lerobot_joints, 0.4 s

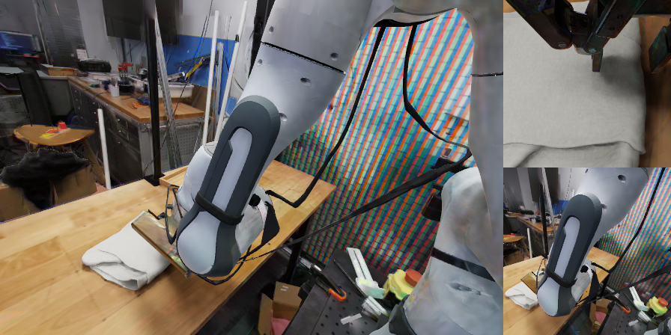R joints 20 23 0 -146 10 191 84, 507 166 36, 37 11 -92, -89 -26 -38, 45. Camera 138 374 498, 54 -72 -44, -76 -64 13
{"j1.pos": 20.2, "j2.pos": 22.6, "j3.pos": 0.2, "j4.pos": -146.3, "j5.pos": 10.0, "j6.pos": 191.5, "j7.pos": 83.6, "grip.pos": 51}

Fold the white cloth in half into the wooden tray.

{"j1.pos": 19.1, "j2.pos": 24.5, "j3.pos": 0.9, "j4.pos": -145.5, "j5.pos": 8.9, "j6.pos": 192.6, "j7.pos": 83.6, "grip.pos": 51}
